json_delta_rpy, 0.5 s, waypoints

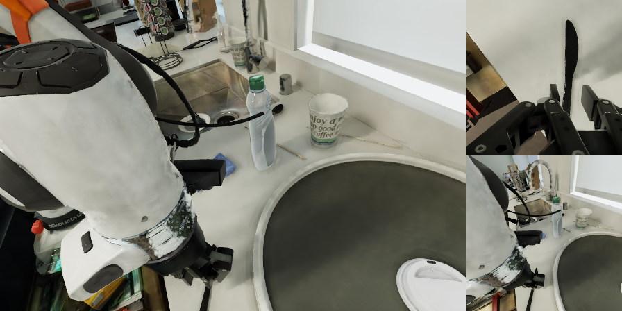R 228 -313 44, -1 1 -100, 84 -55 -1, 30. Camera 283 -482 415, 20 71 -67, 89 -41 -18

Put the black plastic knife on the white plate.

{"arm": {"position": {"x": 2.4, "y": -5.9, "z": -40.4}, "rotation": {"roll": -0.6, "pitch": -0.3, "yaw": 0.9}}}
